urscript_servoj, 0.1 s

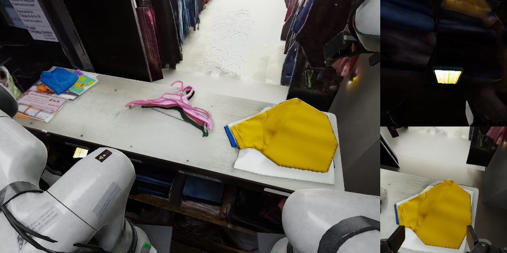R joints -7 -63 -5 -158 -1 124 -10, 353 -303 948, 49 -3 -87, -1 -100 3, 90. L joints 62 66 3 -108 -116 121 -9, 376 672 353, 85 6 -52, -7 100 -1, 89. Camera -111 15 1259, 64 8 -77, 8 -100 -4
servoj([-0.1180, -1.0983, -0.0816, -2.7656, -0.0162, 2.1667, -0.1745]) # right
rq_move(0) # right
servoj([1.0877, 1.1434, 0.0538, -1.8845, -2.0228, 2.1080, -0.1562]) # left
rq_move(2) # left

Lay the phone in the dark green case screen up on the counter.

servoj([1.0599, 1.3118, 0.0342, -1.6617, -2.0509, 2.1567, -0.1927]) # left
rq_move(0) # left
